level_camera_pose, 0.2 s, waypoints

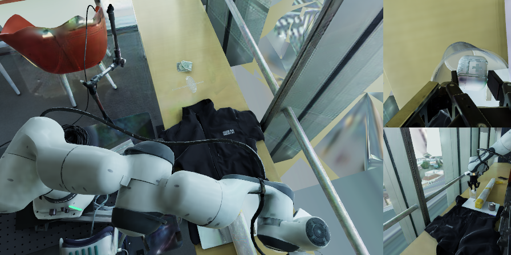R 315 1032 56, -2 100 0, -100 -2 -9, 39. Camera 1133, 0 89 46, 100 0 0
R579758264498600500400498491039

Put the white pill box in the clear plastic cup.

R581760263500600500400500491054
